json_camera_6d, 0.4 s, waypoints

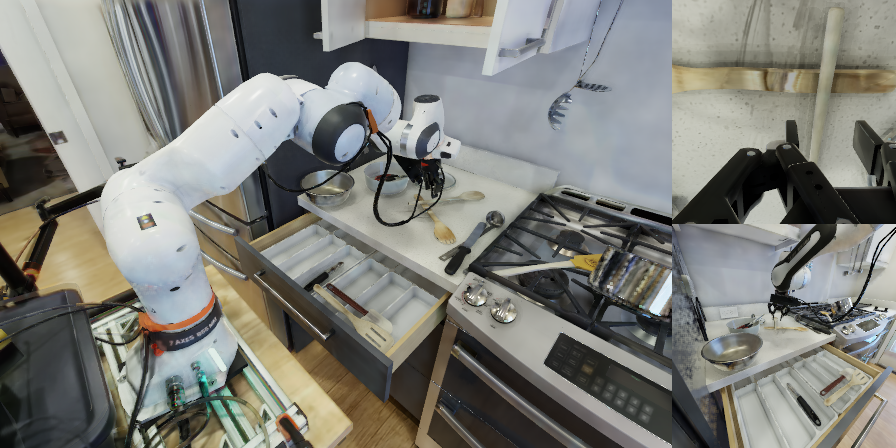R 328 -113 1134, 24 66 71, -26 -66 71, 44. Camera 637, -2 -82 -58
{"arm": {"position": [0.328, -0.113, 1.134], "rotation": [-0.935, 0.355, -0.014, -0.261, -0.659, 0.705], "gripper": 0.044}}

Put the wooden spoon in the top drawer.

{"arm": {"position": [0.347, -0.114, 1.151], "rotation": [-0.939, 0.344, 0.005, -0.245, -0.678, 0.693], "gripper": 0.045}}
